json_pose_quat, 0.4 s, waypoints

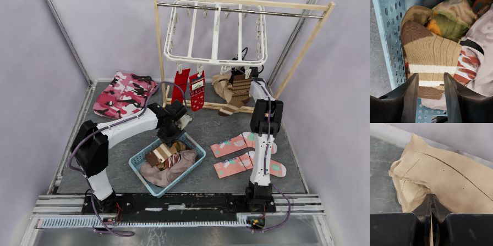R 662 -291 107, 81 35 -47, 40 -92 -1, 0. L 243 55 108, 20 -17 -97, -72 -70 -3, 31. Camera -193 1 891, 57 -2 -82, -1 -100 2
{"right": {"position": [0.662, -0.291, 0.107], "rotation": [0.108, -0.842, -0.171, -0.501], "gripper": 0.000}, "left": {"position": [0.243, 0.055, 0.108], "rotation": [0.037, 0.912, -0.389, 0.127], "gripper": 0.031}}

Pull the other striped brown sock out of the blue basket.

{"right": {"position": [0.660, -0.292, 0.104], "rotation": [0.108, -0.847, -0.170, -0.493]}, "left": {"position": [0.242, 0.060, 0.086], "rotation": [0.009, 0.908, -0.401, 0.118], "gripper": 0.030}}
